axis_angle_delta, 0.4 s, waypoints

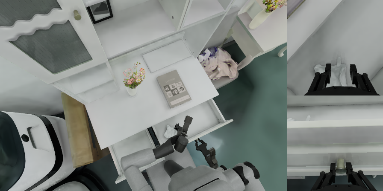R 162 -247 -94, 94 0 -34, 0 -100 0, 19. L 319 -149 27, 33 -40 -85, -77 -64 0, 35. Camera 354 155 1200, 24 -12 -96, -42 -91 1

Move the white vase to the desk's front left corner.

right position: 7.3 0.0 0.0; rotation: -0.04 0.19 -0.98 0.2; gripper: 1.5
left position: 3.8 3.9 8.0; rotation: -0.46 -0.74 0.49 10.5; gripper: 3.6
